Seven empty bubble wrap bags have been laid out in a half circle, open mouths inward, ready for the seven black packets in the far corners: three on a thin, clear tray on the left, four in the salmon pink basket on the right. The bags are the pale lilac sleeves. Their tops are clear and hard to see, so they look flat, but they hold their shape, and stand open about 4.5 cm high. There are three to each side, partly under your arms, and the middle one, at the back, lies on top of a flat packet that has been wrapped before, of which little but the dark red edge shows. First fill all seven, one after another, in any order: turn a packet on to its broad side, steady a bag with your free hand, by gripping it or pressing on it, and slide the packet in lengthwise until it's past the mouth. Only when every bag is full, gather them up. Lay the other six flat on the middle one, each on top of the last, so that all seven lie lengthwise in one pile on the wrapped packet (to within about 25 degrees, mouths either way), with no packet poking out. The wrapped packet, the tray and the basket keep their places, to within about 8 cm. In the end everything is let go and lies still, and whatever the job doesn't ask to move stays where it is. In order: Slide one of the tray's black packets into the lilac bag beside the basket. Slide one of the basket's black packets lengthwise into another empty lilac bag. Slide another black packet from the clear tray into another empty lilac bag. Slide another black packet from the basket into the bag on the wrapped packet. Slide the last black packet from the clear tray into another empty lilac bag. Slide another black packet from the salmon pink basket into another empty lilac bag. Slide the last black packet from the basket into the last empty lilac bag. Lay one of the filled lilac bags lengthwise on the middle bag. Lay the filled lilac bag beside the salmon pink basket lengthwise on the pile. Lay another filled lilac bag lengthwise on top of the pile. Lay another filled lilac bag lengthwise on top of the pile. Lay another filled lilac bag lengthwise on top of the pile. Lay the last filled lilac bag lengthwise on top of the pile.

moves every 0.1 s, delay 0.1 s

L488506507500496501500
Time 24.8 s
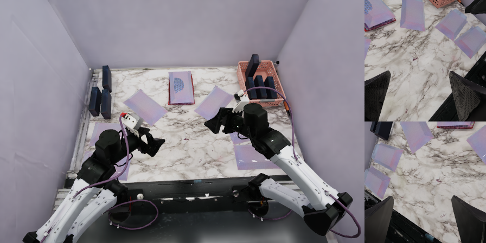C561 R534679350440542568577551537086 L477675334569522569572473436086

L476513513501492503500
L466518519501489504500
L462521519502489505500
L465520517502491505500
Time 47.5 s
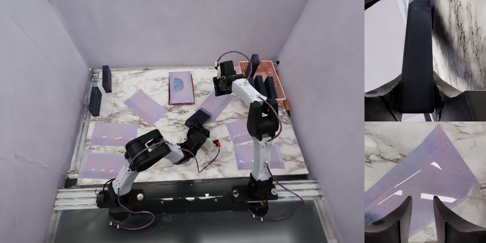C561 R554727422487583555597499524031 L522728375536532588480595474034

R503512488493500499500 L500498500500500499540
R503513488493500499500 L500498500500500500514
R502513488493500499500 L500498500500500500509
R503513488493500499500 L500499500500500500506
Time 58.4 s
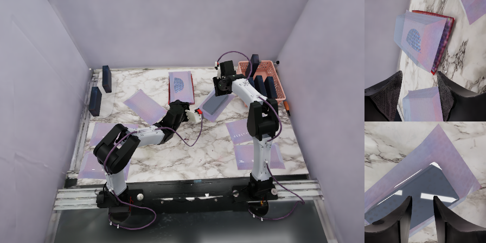C561 R554727422487583555597499524031 L501712392539537585529582451050

R502512488493500499500 L457494506481477488494
R503513488493500499500 L457494505481477488494
R502498490494500499500 L461495503483479489493
R502483492496500499500 L465497500484481490500
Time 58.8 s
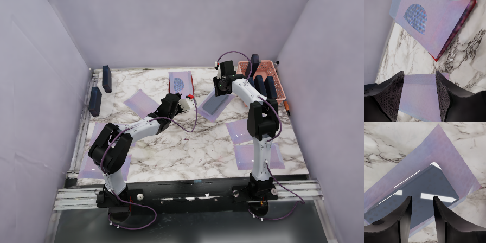C561 R554727422487583555597499524031 L490710398527547584549569446045

R501468493497500499500 L470499498485483491500
R500469497 L478499494489487494500
R503455507504501501500 L479499496490488494500
R505442516509501502500 L479503497489488494500
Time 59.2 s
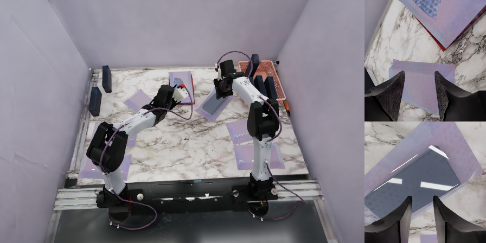C561 R556726416490589545597499524031 L482709400519554582562558447043

R508432521512501503500 L476503499488487493500
R522438520512503503506 L474503502487485492494
R535449515510504502506 L475509501486486492494
R543457510508505502500 L476513499484486493500
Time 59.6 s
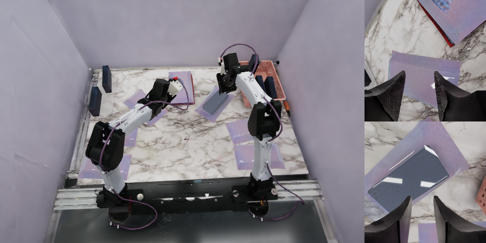C561 R560717417491589545598499522034 L476707403514559579572549451040

R545456510510504502505 L476514497484486493500
R543453511512503503505 L476513497484486493500
R541451511513502503500 L477511497485486492500
R527453512514501503500 L483510494488490495500
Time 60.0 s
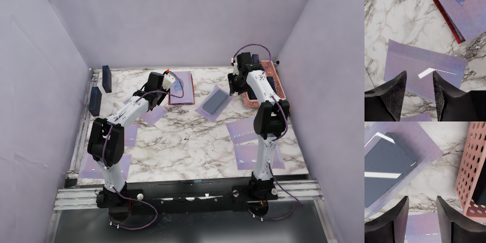C561 R575717415495591541599499514041 L469709406509567574581538455038

R528457511513501502505 L484510494488490495495
R530460510512501501505 L483511494487489495495
R537461509511501501500 L480509497486488493500
R531461510512501501500 L482508496489489495500
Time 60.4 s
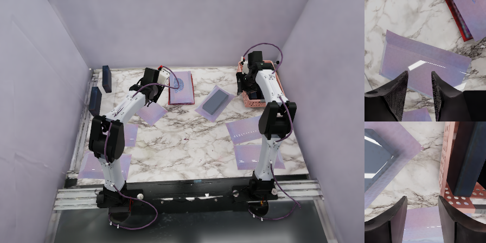C561 R585715414496591540599500511046 L464709408508573568587529460033

R533459511512502501500 L482509494488489495500
R533457513513501500500 L483509493487489495500
R538455513513502500500 L482508497486488493500
R531457516514501500500 L484508495488490495500
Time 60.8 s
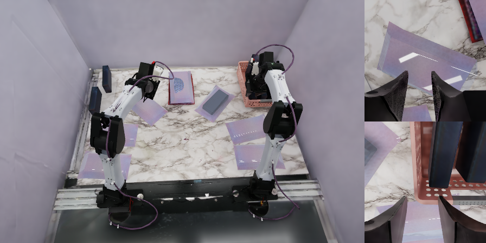C561 R596714412497593538600501506046 L459710410506577563592520466033

R535463515513502500506 L482510492487489495500
R534469514511501499506 L484510491486490495500
R535471514511501499505 L484508494486489494500
R533474515511501499500 L485508493488490495500
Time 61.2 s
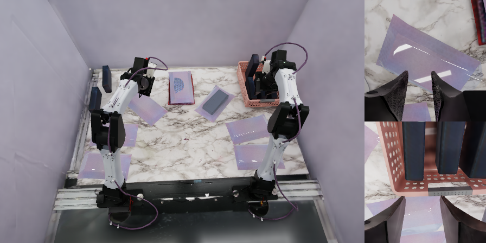C561 R607710411499592539600500502051 L454711413505582557596512474033

R524488517510500499500 L485509490487491496500
R514497519509499500500 L489509488488492497500
R507500523509498500500 L492506490489493497500
R507502524510498499500 L492507489490493497500
